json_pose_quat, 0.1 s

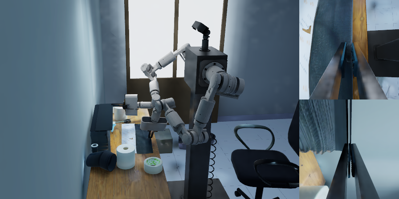R 582 -280 165, 99 -12 0, 0 0 100, 1. L 337 21 51, 9 -50 -86, -99 0 -11, 8. Camera 523 1713 928, -10 -93 -34, -99 11 0
{"right": {"position": [0.582, -0.280, 0.165], "rotation": [0.530, 0.529, 0.468, 0.469], "gripper": 0.001}, "left": {"position": [0.337, 0.021, 0.051], "rotation": [0.146, 0.671, -0.693, 0.220], "gripper": 0.008}}

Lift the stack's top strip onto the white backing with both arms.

{"right": {"position": [0.580, -0.281, 0.165], "rotation": [0.531, 0.528, 0.471, 0.467], "gripper": 0.000}, "left": {"position": [0.319, 0.021, 0.033], "rotation": [0.145, 0.672, -0.693, 0.217], "gripper": 0.000}}
